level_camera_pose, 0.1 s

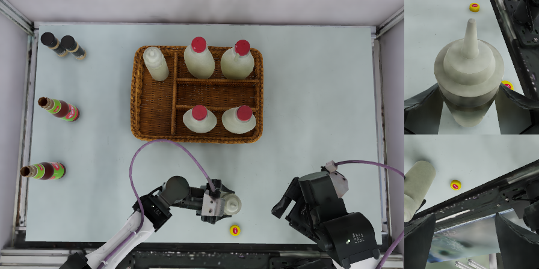R 213 793 -117, -4 100 9, 84 8 -54, 71. L 76 892 -98, 96 21 -17, -15 -10 -98, 57. Camera 1008, 0 99 11, 100 0 0
R553698221496600509584508446071 L519723226596521483485490402057

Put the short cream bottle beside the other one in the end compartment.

R551699218495599511593509464070 L520708228598517486487496401040
